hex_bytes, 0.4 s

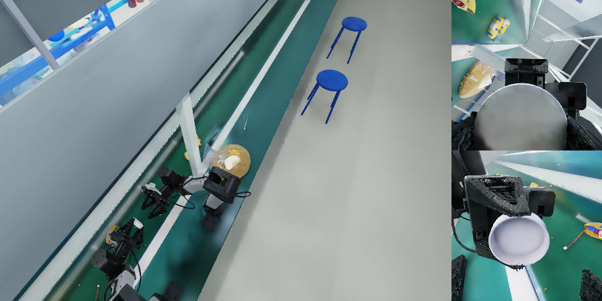R -350 969 302, -65 14 -75, -62 48 62, 84. L -387 977 250, 26 12 96, -44 -87 23, 57. Camera 1147, 0 84 54, 100 0 0

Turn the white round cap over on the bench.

7F57E38C88008008001E080080080080080080080D
